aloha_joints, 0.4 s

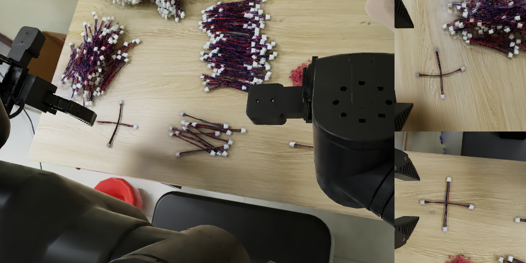R joints -107 -101 131 -155 10 53 75, 237 -319 87, -2 1 -100, 100 9 -2, 59. L joints -107 89 -120 -145 155 38 75, 222 238 106, 0 0 -100, -15 -99 0, 108. Camera 52 -348 742, 23 41 -88, 21 -91 -37
[-1.867, 1.545, -2.100, -2.527, 2.701, 0.669, 1.315, 1.00, -1.873, -1.765, 2.286, -2.712, 0.177, 0.920, 1.314, 0.55]

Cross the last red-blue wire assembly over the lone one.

[-1.867, 1.545, -2.100, -2.527, 2.701, 0.669, 1.315, 1.00, -1.814, -1.812, 2.160, -2.716, 0.170, 0.879, 1.361, 1.00]
